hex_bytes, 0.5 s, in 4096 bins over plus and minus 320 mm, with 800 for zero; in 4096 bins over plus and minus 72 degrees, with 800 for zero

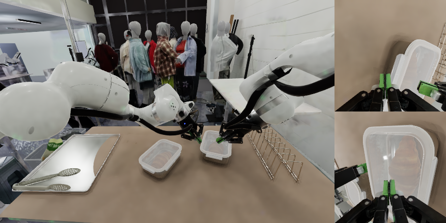R 228 428 570, -63 74 26, 68 68 -28, 0. L 142 455 612, 53 85 -3, 85 -53 -3, 0. Camera 504, -2 42 91, 100 5 0

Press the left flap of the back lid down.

8018027FE800800800FE97BD8756C9800800800FE9
